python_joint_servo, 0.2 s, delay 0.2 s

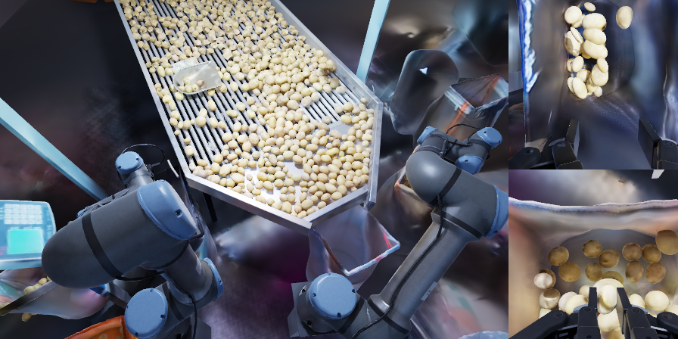R joints -136 -148 -61 -63 103 -96, 506 -874 -44, 15 17 -97, 76 -65 0, 19. L joints -63 -93 -135 -42 90 9, 399 307 45, 0 0 -100, 29 -96 0, 55. Camera -132 -37 1064, 55 -4 -83, -9 -100 -1
right.servo_j([-2.371, -2.583, -1.060, -1.091, 1.799, -1.674])
right.gripper.move(0.019)
left.servo_j([-1.097, -1.619, -2.361, -0.728, 1.574, 0.165])
left.gripper.move(0.055)

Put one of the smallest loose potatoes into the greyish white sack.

right.servo_j([-2.343, -2.716, -1.081, -0.930, 1.799, -1.645])
right.gripper.move(0.000)
